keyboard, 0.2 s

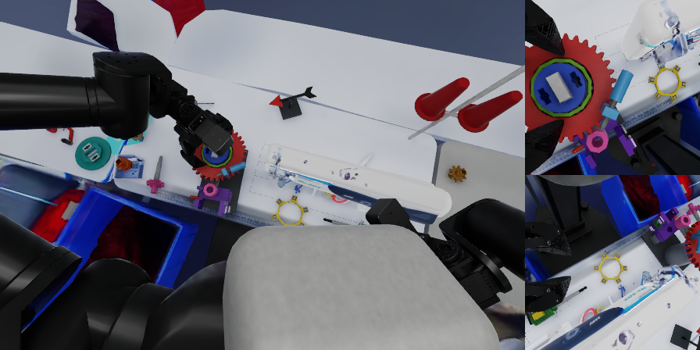R 193 611 -29, -32 94 15, 72 13 68, 32. L -128 694 208, 20 97 -16, -66 1 -76, 91. Camera 863, 0 98 20, 100 0 0

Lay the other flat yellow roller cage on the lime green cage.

R> f14 w6 e2
